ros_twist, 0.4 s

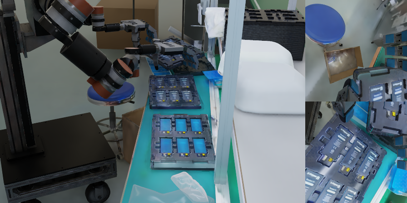R 599 -205 81, -7 3 -100, -92 38 8, 129, tips -102 -35 149, -152 -184 137, -128 -210 131, -99 -228 128. L 602 156 77, 5 1 -100, 82 58 4, 91, tips -102 49 144, -127 158 144, -98 175 142, -66 184 139. Base. Camera -207 -1887 872, 35 81 -47, 92 -39 0

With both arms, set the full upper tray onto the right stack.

right_twist: {linear: {x: -0.020, y: 0.020, z: 0.011}, angular: {x: 0.01, y: 0.00, z: 0.31}}
right_gripper: {position: 0.132}
right_thumb: {thumb_x: 0.000, thumb_y: 0.000, thumb_z: 0.000}
right_index: {index_x: 0.000, index_y: 0.000, index_z: 0.000}
right_middle: {middle_x: 0.000, middle_y: 0.000, middle_z: 0.000}
right_ring: {ring_x: 0.000, ring_y: 0.000, ring_z: 0.000}
left_twist: {linear: {x: -0.129, y: 0.010, z: 0.005}, angular: {x: -0.01, y: 0.00, z: 0.30}}
left_gripper: {position: 0.091}
left_thumb: {thumb_x: 0.000, thumb_y: 0.000, thumb_z: 0.000}
left_index: {index_x: 0.000, index_y: 0.000, index_z: 0.000}
left_middle: {middle_x: 0.000, middle_y: 0.000, middle_z: 0.000}
left_ring: {ring_x: 0.000, ring_y: 0.000, ring_z: 0.000}
cmd_vel: {linear: {x: 0.000, y: 0.000}, angular: {z: 0.000}}
